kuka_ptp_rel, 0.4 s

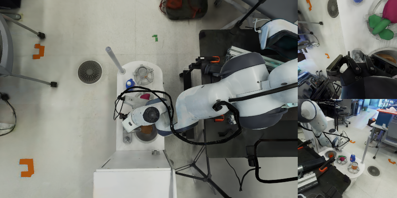R joints 16 96 -5 -59 -6 180 -63, 714 160 61, 42 4 -91, -91 9 -41, 43. Camera 581 166 1035, 0 -13 -99, -100 -3 0

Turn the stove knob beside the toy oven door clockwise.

PTP_REL {A1 1.19, A2 -9.54, A3 -0.16, A4 -12.34, A5 1.46, A6 0.33, A7 1.64}
GRIP(30.1)
